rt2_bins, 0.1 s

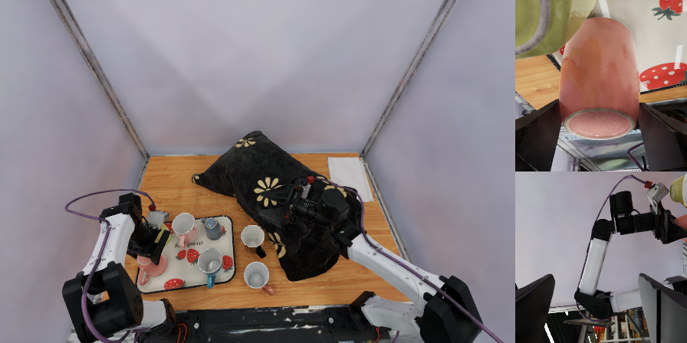R 268 -4 316, 46 89 -2, -17 7 -98, 79. L 194 394 96, -1 0 -100, -27 -96 0, 72. Camera -66 33 891, 62 -3 -79, -4 -100 1

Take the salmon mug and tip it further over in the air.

0 128 128 128 128 128 128 15 130 128 146 126 122 128 164
